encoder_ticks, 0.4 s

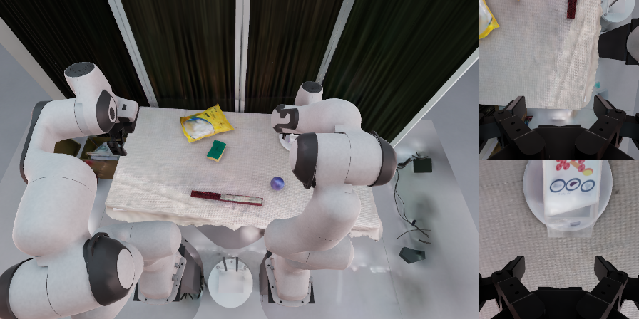R joints -14 5 9 -137 -2 142 -34, 497 -292 138, -1 0 -100, -25 -97 0, 85. L joints 6 -39 8 -145 5 106 56, 332 345 353, 0 -1 -100, -100 0 0, 85. Camera -187 -43 1165, 49 0 -87, 1 -100 1
1891,2109,2148,491,2028,3662,1661,85,2112,1600,2143,396,2108,3254,2681,85

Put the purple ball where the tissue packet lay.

1909,2014,2164,356,2057,3705,1674,85,2112,1600,2143,396,2108,3254,2681,85
